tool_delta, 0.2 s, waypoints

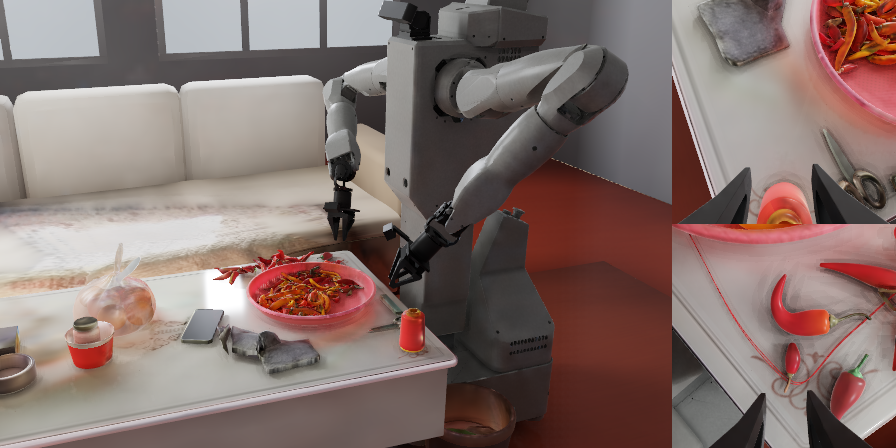R 13 797 2060, -6 92 -38, -94 8 34, 25. L 139 703 1533, -63 77 6, 9 -1 100, 38. Camera 886, 0 34 94, 100 0 0

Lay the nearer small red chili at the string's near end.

R502503491499499500499 L500500500499501501501
